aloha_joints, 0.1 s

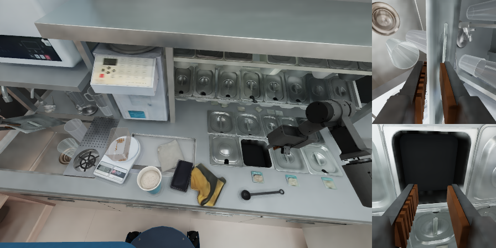R joints 38 36 -64 -81 -97 16, 549 -523 313, 11 14 -98, 7 99 15, 23. L joints -48 19 -80 -100 81 -80, 594 548 388, 53 -20 -82, 77 -29 57, 10. Base. Camera 236 -117 908, 59 -3 -81, -1 -100 3
[-0.841, 0.327, -1.394, -1.753, 1.412, -1.397, 0.14, 0.655, 0.632, -1.117, -1.406, -1.684, 0.284, 0.34, 0.000, 0.000, 0.000]

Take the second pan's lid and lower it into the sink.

[-0.772, 0.320, -1.323, -1.689, 1.351, -1.419, 0.00, 0.603, 0.625, -1.010, -1.477, -1.653, 0.154, 0.33, 0.000, 0.000, 0.000]
